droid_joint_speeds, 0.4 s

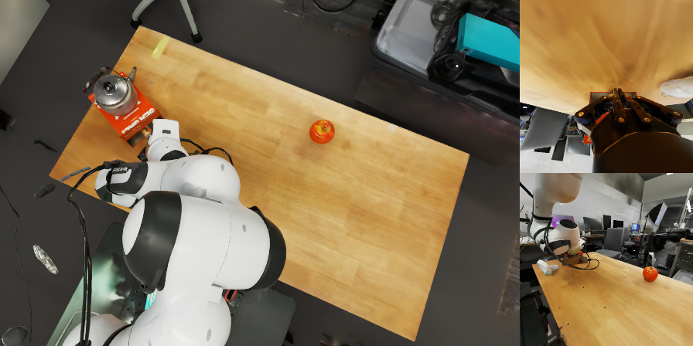R joints -23 48 46 -142 1 200 -62, 459 315 30, 23 54 -81, -92 39 0, 3. Camera 294 -115 990, 21 9 -97, 41 -91 0

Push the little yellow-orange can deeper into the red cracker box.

[-0.02, 0.01, 0.02, 0.00, 0.04, 0.00, -0.05, 0.96]
